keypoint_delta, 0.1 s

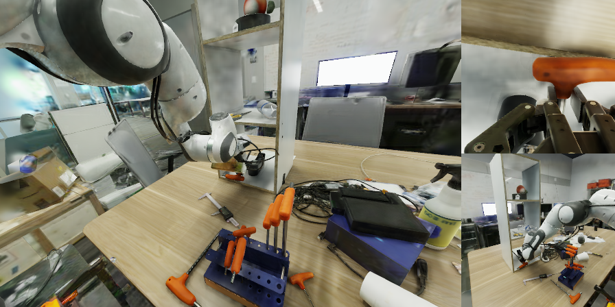R 9 428 692, 17 92 36, -92 1 40, 18. Camera 479, -4 42 91, 100 8 0

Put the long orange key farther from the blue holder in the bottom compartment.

R502517511482503505515502492
